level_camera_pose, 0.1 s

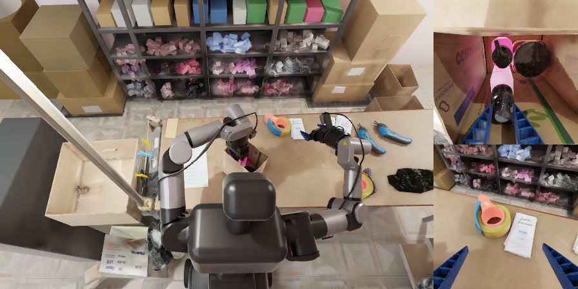R 465 1021 690, -31 59 74, 93 1 37, 101. L 67 1002 523, 0 100 0, 72 0 -69, 26. Camera 1209, -2 86 51, 100 2 0
R616755423469559574593501537101 L517751381500600500572500431026

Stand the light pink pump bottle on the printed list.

L518743381503600498572496431000
